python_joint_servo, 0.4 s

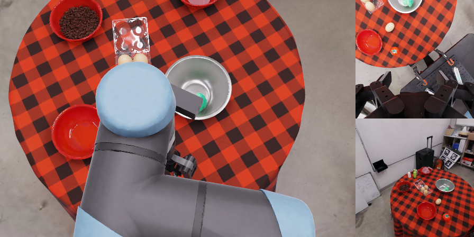R joints -203 -116 115 -89 -90 17, 331 2 451, -1 0 -100, -64 -76 1, 83. Camera 199 -6 1083, 29 -7 -95, -24 -97 0
arm.servo_j([-3.548, -2.026, 2.015, -1.550, -1.576, 0.294])
arm.gripper.move(0.083)

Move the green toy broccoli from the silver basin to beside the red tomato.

arm.servo_j([-3.571, -1.839, 2.021, -1.699, -1.596, 0.478])
arm.gripper.move(0.064)
